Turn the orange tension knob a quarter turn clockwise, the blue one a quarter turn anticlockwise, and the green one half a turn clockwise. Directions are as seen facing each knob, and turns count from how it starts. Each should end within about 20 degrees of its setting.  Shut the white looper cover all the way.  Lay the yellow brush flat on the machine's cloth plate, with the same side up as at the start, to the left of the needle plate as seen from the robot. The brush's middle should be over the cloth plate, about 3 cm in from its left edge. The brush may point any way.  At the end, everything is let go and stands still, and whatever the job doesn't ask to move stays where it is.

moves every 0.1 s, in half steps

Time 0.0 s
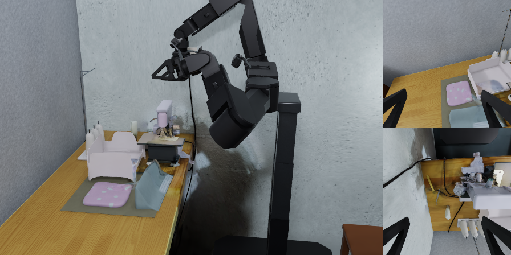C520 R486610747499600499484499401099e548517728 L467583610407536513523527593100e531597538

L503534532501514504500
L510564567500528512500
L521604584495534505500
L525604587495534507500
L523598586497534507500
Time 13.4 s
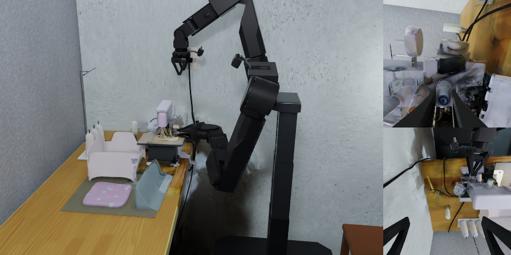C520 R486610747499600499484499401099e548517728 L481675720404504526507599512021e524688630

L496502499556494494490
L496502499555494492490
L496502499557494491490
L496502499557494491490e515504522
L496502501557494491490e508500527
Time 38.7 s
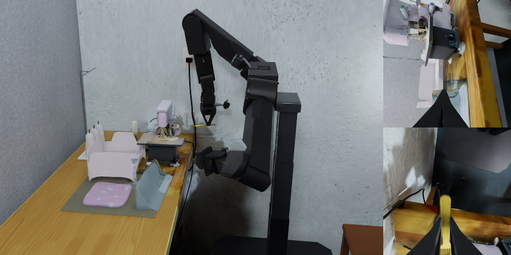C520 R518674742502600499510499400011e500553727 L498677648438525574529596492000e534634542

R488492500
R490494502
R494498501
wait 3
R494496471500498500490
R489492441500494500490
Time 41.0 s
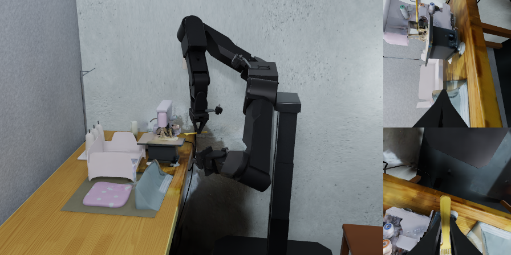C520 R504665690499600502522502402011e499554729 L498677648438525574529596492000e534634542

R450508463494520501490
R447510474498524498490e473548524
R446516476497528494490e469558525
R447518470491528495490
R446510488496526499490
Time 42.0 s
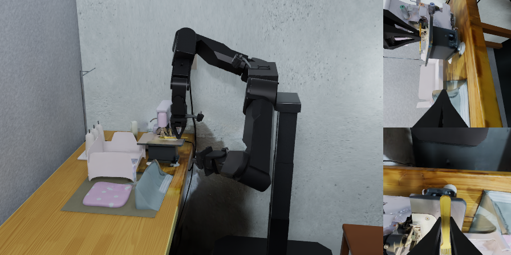C520 R483668682498600501494501400011e493566732 L498677648438525574529596492000e534634542

R490514502497510496490e489532518
R496522501497508494490e485540520
R500528498495508493490
R493524505497508496490
R489520506498506498490
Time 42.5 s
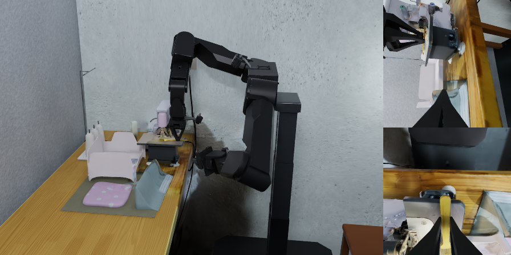C520 R483670682499600501492501400011e491570733 L498677648438525574529596492000e534634542

R493518507500506498490
R497514509499506496490
R499512506499506496490
R499512506499506496490
R499512506497506496490
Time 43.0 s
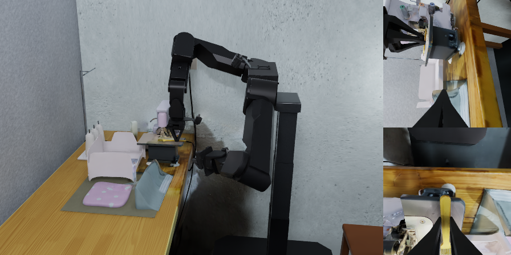C520 R482671682498600501492501400011e491571733 L498677648438525574529596492000e534634542

R501512506499506496490
R501510508
R499504506
R499504506
R501504504
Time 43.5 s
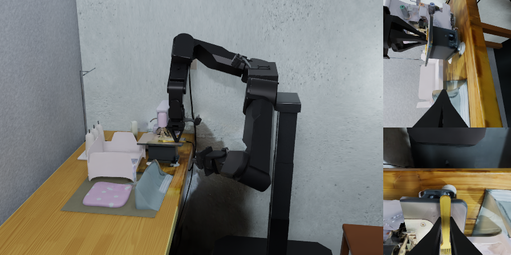C520 R482672682500600500489500401011e490572733 L498677648438525574529596492000e534634542

hold
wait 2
R500502500500500500520
R500502500500500500520
R500500502500500500516
hold
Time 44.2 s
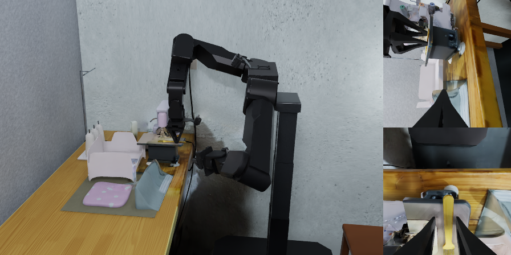C520 R482672683500600501489501401028e491572734 L498677648438525574529596492000e534634542

R499500496
R499500496
R501500496
R510472497
R520442499
R550436521
R570438536497494507500
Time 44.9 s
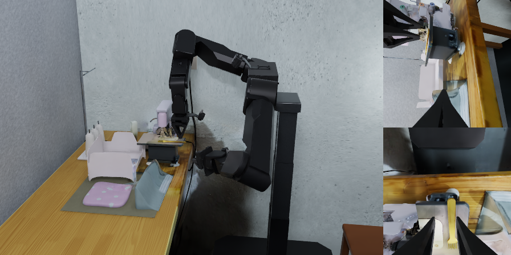C520 R488666685501600500485501401029e493567737 L498677648438525574529596492000e534634542

R599456554500492502500
R610462556500490500500
R569472538502490502500e523474535
R529486520502492502500e511490519
R508492497
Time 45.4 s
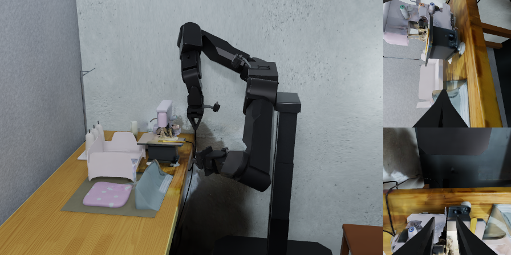C520 R502661694501600501487501401029e498561746 L498677648438525574529596492000e534634542

R505490495
R506490497
R506490497
R504494497
hold
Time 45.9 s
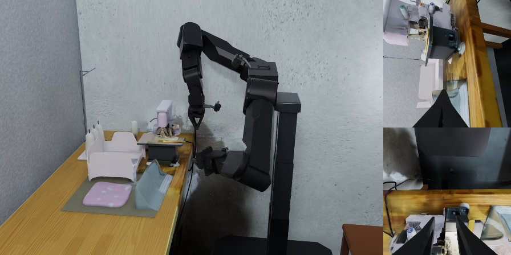C520 R504660694501600500489501401029e498561746 L498677648438525574529596492000e534634542

hold
hold
hold
hold
hold
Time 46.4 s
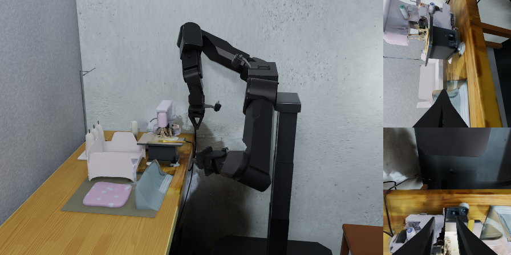C520 R504660693501600500489500401029e498561746 L498677648438525574529596492000e534634542

hold
hold
hold
hold
hold
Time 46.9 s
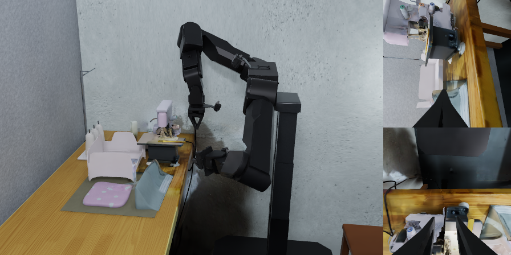C520 R504660693501600500489500401029e498561746 L498677648438525574529596492000e534634542

hold
hold
hold
hold
hold
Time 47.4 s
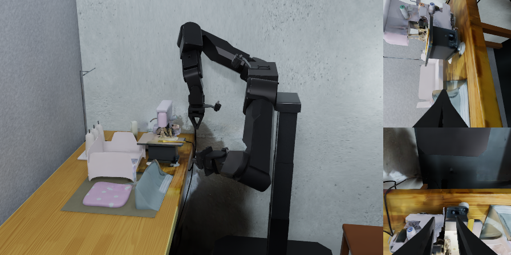C520 R503660693501600500489500401029e498561746 L498677648438525574529596492000e534634542

done
